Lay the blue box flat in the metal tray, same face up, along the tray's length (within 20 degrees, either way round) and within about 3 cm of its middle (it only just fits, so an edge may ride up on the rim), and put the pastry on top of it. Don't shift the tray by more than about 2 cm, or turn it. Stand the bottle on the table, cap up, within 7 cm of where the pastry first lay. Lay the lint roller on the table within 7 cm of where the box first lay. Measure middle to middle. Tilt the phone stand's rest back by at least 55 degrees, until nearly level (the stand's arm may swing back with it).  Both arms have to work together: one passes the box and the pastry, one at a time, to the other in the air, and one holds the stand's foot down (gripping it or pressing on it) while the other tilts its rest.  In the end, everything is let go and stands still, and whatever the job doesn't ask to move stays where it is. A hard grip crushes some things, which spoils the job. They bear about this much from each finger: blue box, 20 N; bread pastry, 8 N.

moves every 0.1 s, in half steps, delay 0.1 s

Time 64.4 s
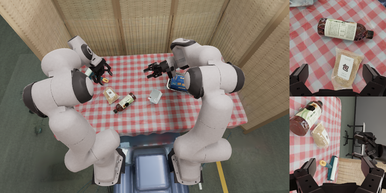C561 R501729415409533475468406491072e568631340 L436736404542588477445505417085e431621317

L475554507504526514500
L482546508503522512500
L482538508503520512500
L482532508503518512500
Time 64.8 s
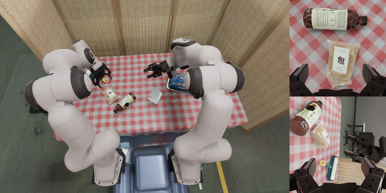C561 R501729415409533475468406491072e568631340 L432746404536589473434504425085e428624322

L482528508503516512500
L484524507503514512500
L484522507503512512500
L486516508502508510500
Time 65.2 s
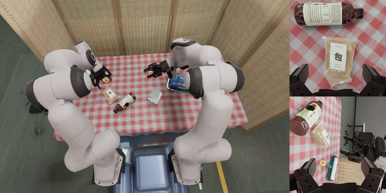C561 R501729415409533475468406491072e568631340 L431750404532590471429503430085e427625324

L486516508502508510500
L486516508502510510500
L485518507503510512500
L488514508502508510500
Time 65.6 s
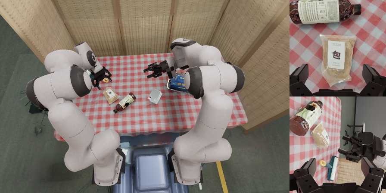C561 R501729415409533475468406491072e568631340 L430752404531591471427503432085e426626325

L491508509502506510500
L491504509502504510500
L491502509502504510500
L491500509502504510500
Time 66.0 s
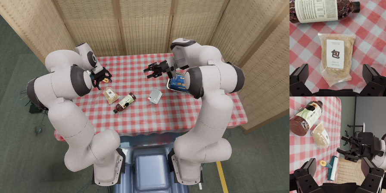C561 R501729415409533475468406491072e568631340 L430754404530591470426502433085e426627326

L493500508501502508500
L494500507501502508500
L497498503
hold
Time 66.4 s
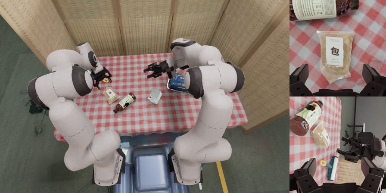C561 R501729415409533475468406491072e568631340 L429754405527592471424501435085e427627326

hold
L498498496
L498498496
hold
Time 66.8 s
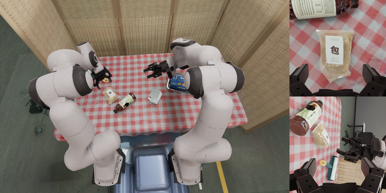C561 R501729415409533475468406491072e568631340 L429754405525592471424500435085e427627326

hold
hold
hold
hold
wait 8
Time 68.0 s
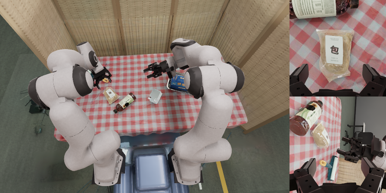C561 R501729415409533475468406491072e568631340 L428754405525592471425500434085e428627326

hold
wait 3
L502508499
L505516498
L511538491499502498500
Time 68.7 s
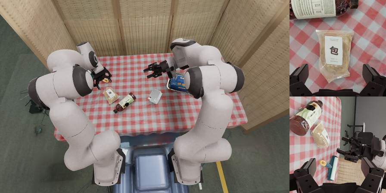C561 R501729415409533475468406491072e568631340 L429754405525592471425500434085e428626326

L518558486499504498500
L525576482499506498500
L527590481499506498500
L528590485498506496500
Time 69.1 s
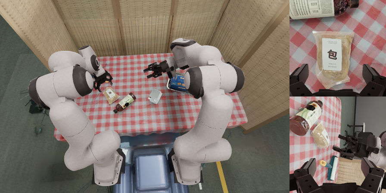C561 R501729415409533475468406491072e568631340 L430760402524593471424499435085e427627327

L525584487498506496500
L520574491
L517566494
L514556496
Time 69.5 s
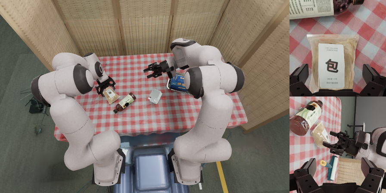C561 R501729415409533475468406491072e568631340 L434771398524592470423500436085e426630330

L512548497
L509538500
L506528504
L502522505
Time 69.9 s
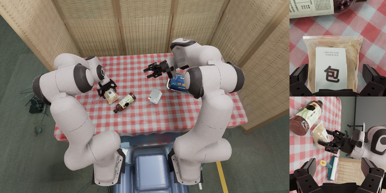C561 R501729415409533475468406491072e568631340 L435776397525592470423500436085e426632333

L501518508
L501516508
L501516508
L501516506
L501516506
L499514507499502498482
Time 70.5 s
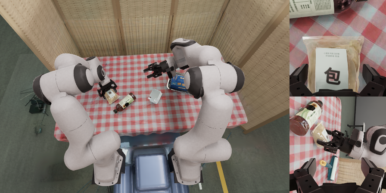C561 R501729415409533475468406491072e568631340 L436777396525592470423500437085e425632333

L497508508500500500482
L495504509500500500484
L496500506
hold
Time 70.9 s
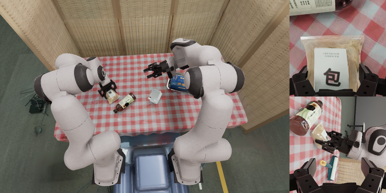C561 R501729415409533475468406491072e568631340 L436778397525592470423500437067e425633334

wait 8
L501496497
L501490497
L501478497
L502464499
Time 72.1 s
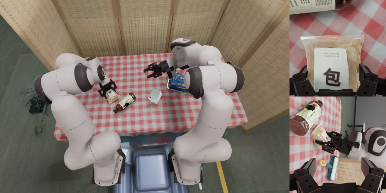C561 R501729415409533475468406491072e568631340 L435778397525592470422500437067e425634335

L502454499
L502446499
L502448499
L503454497
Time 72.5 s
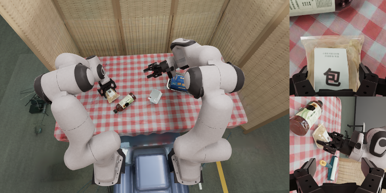C561 R501729415409533475468406491072e568631340 L435776398525592469422499437067e425633334

L505462496
L506470495
L507474492
L507476492
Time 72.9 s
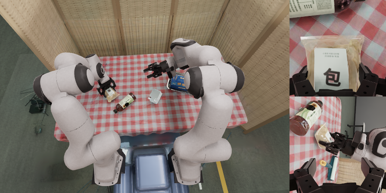C561 R501729415409533475468406491072e568631340 L434773398524592469422499437067e426632333

L507476492
L507480492
L509488491
L506496493
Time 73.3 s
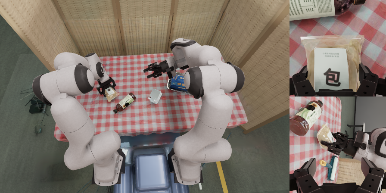C561 R501729415409533475468406491072e568631340 L435771398524592469422499437067e427630331

L503502497
L500506500
L497506503
L498506505
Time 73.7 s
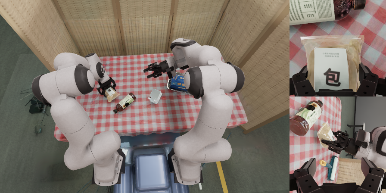C561 R501729415409533475468406491072e568631340 L436770397524592469422499437067e428629330

L499506507
L501506506
L501506506
L502506505
